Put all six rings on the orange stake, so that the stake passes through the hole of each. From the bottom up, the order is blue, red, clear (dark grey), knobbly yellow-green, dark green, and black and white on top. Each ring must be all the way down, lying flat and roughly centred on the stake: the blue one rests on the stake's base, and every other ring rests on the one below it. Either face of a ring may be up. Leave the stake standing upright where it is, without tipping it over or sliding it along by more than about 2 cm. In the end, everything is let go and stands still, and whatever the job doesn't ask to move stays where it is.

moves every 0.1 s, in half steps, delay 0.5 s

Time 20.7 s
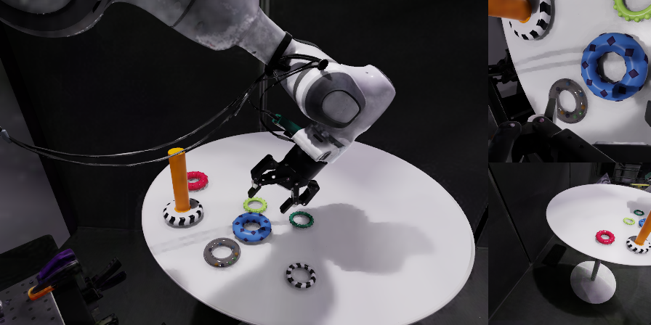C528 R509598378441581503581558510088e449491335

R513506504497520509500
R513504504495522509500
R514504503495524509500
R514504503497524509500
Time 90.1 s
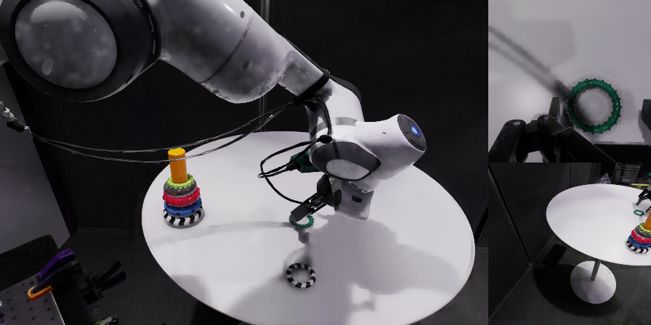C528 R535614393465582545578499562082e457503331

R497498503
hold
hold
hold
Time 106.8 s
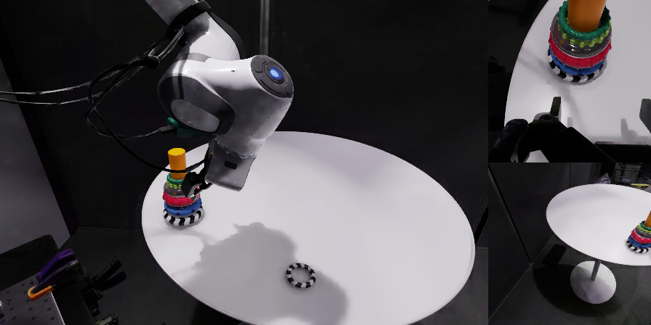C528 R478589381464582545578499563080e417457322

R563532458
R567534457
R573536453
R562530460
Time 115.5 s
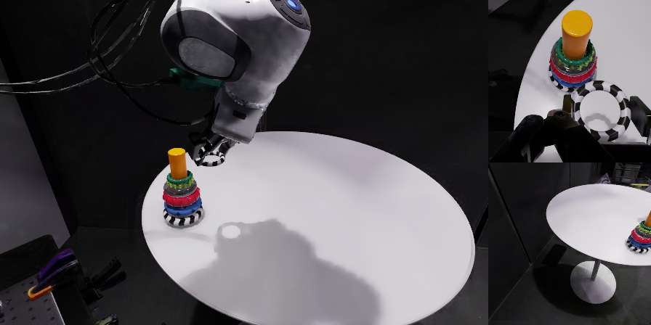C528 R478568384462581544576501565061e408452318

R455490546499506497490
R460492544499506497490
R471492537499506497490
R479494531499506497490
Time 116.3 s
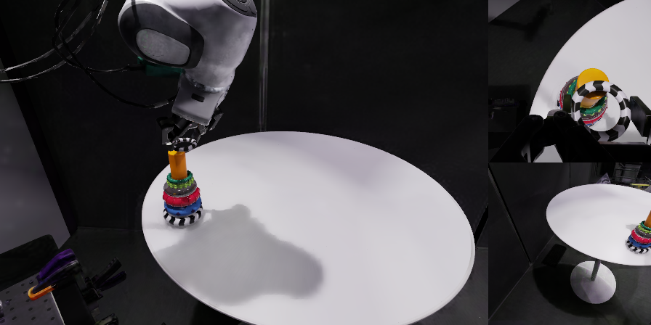C528 R462565396462581544576501565061e398450316

R494498525501506498490
R494498525499506497490
R497496522499506497490
R501494522
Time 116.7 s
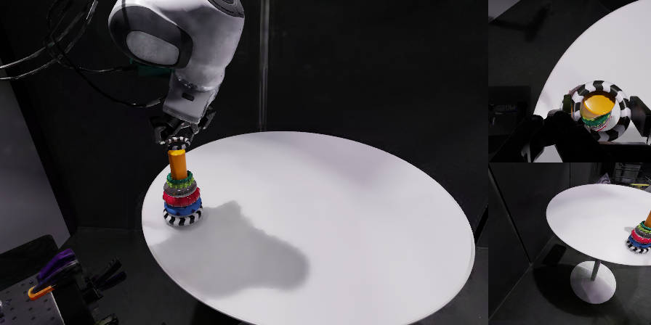C528 R458566398462582544576501564061e396449316

R504492518
R508490515
R509490516
R509490516
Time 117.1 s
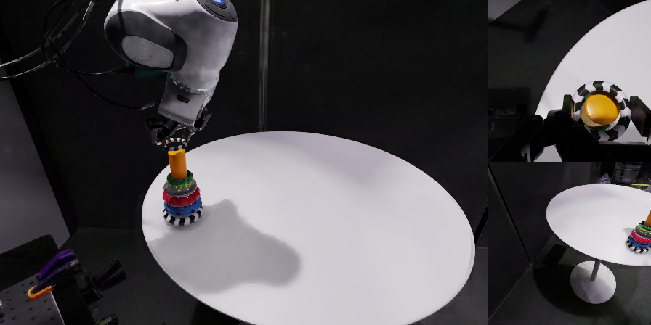C528 R456567400463582544577501564061e396449317

R508490515
R507492511
R506494506
R507496504
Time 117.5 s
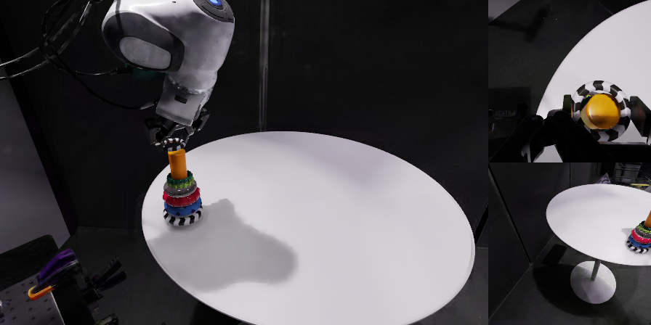C528 R455568400463582544577501564061e395449317

R506498502
R504500501
hold
hold
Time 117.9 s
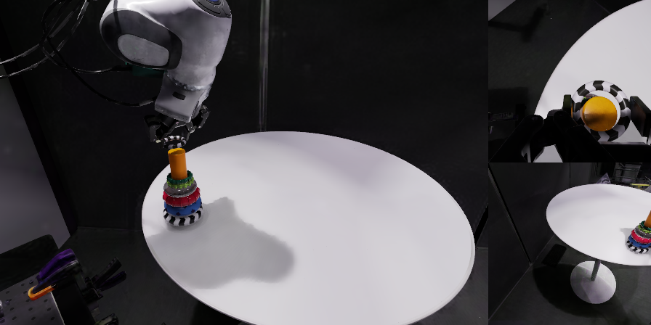C528 R456567402465582544578500562061e394449317

hold
hold
hold
hold
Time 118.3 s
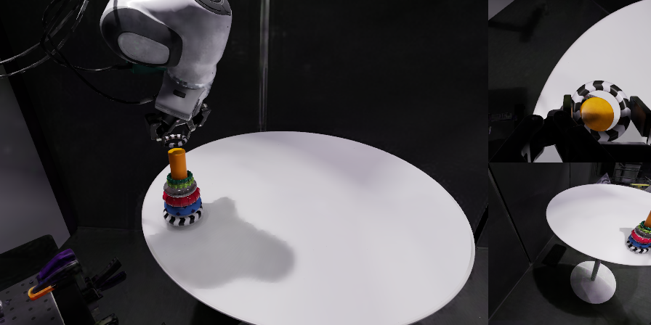C528 R456566402465582545579500562061e394449316

R502506501
R502510501
R502516501
R502518501
R504520501
R504516501
R506512502
R506508502
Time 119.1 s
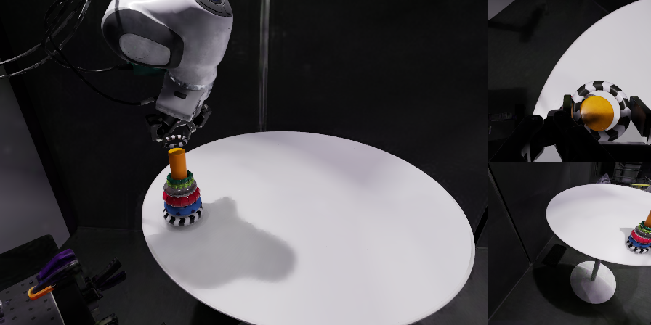C528 R456567402465582545579500562061e395449317

R506504502
R506504502
R506504502
R504504501
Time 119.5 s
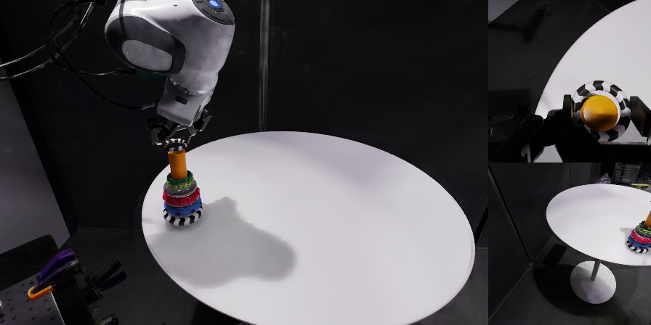C528 R456569402464582544579502562061e396450318

hold
hold
R498504499
R498508499
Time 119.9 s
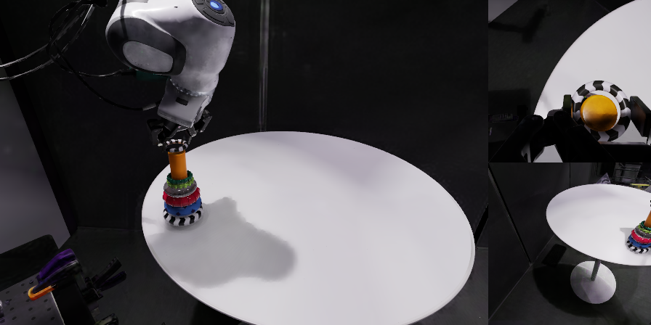C528 R456569402464582544579501562061e397450318

R498514499
R498518499
R496518499
R496520499
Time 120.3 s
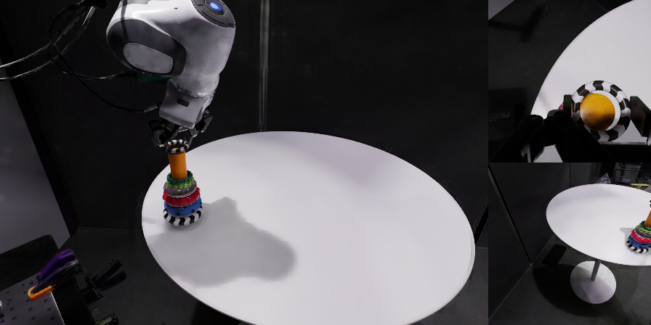C528 R457570402464582545578500562061e397450318

R496520499
R497520497
R495520496
R495520496
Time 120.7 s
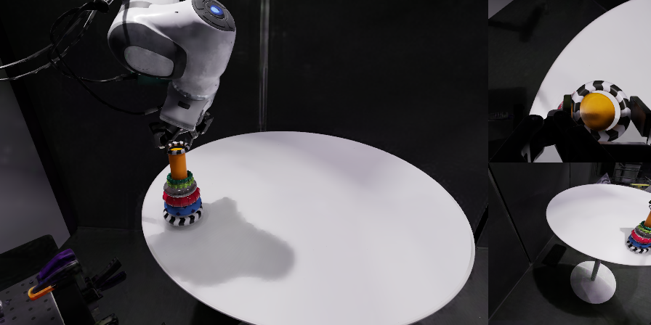C528 R457571403465582545578500562061e398450319

R495520496
R495520496
R493522496
R493520496
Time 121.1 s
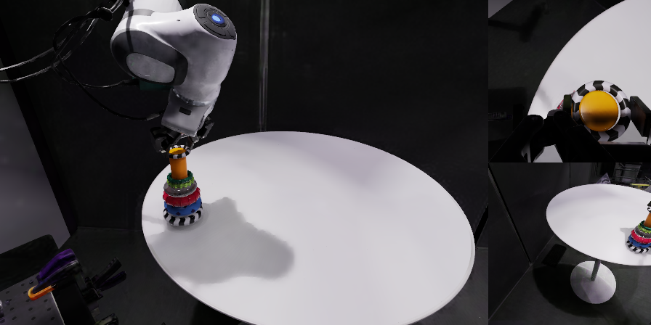C528 R457574403464582545578500562061e400451320

R493520496
R493520496
R492520497
R492520497
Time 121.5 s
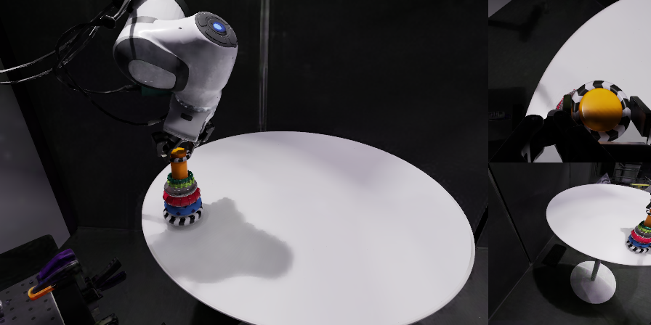C528 R457576403464582545578500562061e401451321

R491522497
R491520495
R491520495
R493520496
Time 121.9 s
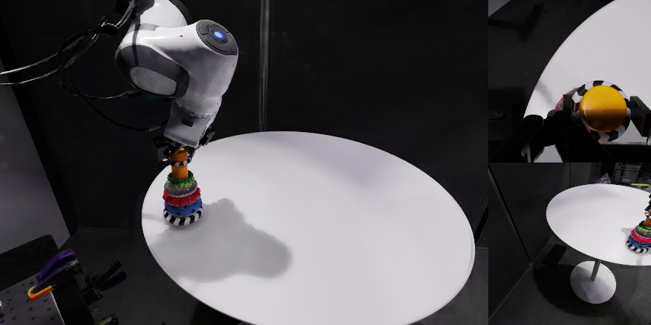C528 R457579403464582545578500562061e403452322

R493520496
R492520497
R492522497
R492520497
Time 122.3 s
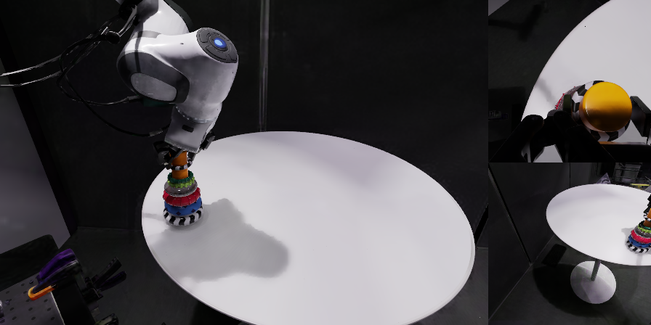C528 R457582403464582545578500562061e405452323

R491520497
R492520497
R492520497
R492520497
